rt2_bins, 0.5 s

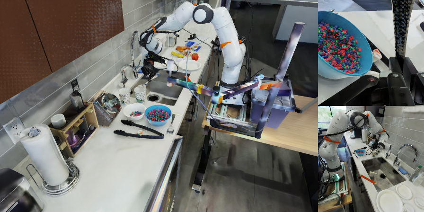R 489 267 208, -45 85 -28, 58 52 63, 9. Camera -17 1316 868, 31 -74 -60, -92 -38 0

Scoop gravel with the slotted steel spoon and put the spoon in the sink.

0 128 90 122 65 113 101 254
